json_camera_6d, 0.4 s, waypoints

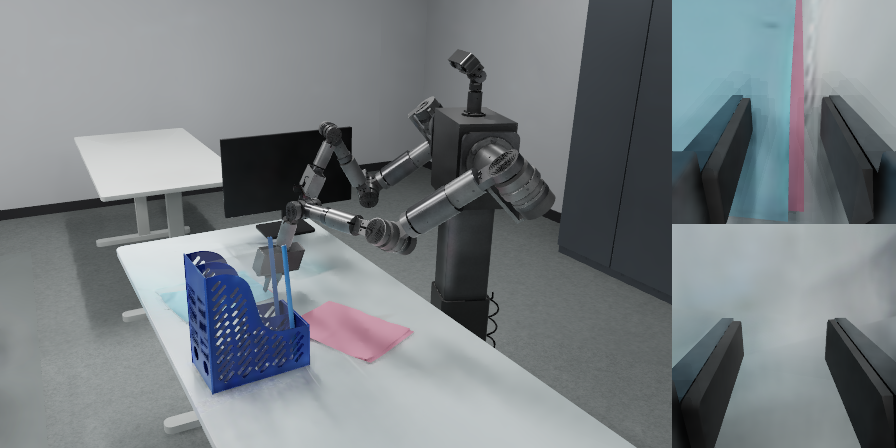R -134 -51 2280, -42 88 22, -20 -33 92, 31. L -213 204 2047, -29 82 50, 79 -10 60, 27. Camera 913, 0 -94 -34
{"right": {"position": [-0.134, -0.051, 2.280], "rotation": [-0.884, -0.345, -0.316, -0.203, -0.326, 0.923], "gripper": 0.031}, "left": {"position": [-0.213, 0.204, 2.047], "rotation": [-0.541, -0.571, 0.618, 0.791, -0.096, 0.604], "gripper": 0.027}}

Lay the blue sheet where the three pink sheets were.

{"right": {"position": [-0.134, -0.051, 2.280], "rotation": [-0.884, -0.345, -0.316, -0.203, -0.326, 0.923], "gripper": 0.031}, "left": {"position": [-0.213, 0.205, 2.047], "rotation": [-0.546, -0.570, 0.614, 0.787, -0.097, 0.610], "gripper": 0.005}}
